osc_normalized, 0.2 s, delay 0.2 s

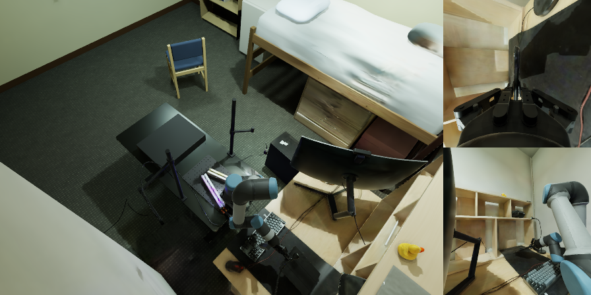R 549 -118 159, 90 0 -44, -44 0 -90, 13. Camera 489 -639 1871, -38 40 -83, 73 69 0

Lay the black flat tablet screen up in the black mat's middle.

[-0.002, -0.002, -0.061, 0.000, 0.000, 0.000, 0.99]
